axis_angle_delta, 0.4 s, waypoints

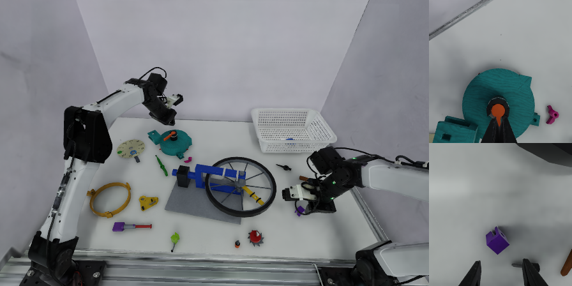R 213 -308 63, 20 14 -97, 98 -4 19, 43. L 551 197 138, 41 -29 -87, -58 -81 -1, 0. Camera -174 11 666, 75 0 -66, 2 -100 2

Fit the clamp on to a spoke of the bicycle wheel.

right position: -0.6 -0.1 -0.3; rotation: 0.49 -0.08 -0.87 32.3; gripper: 4.3
left position: 0.0 0.0 0.0
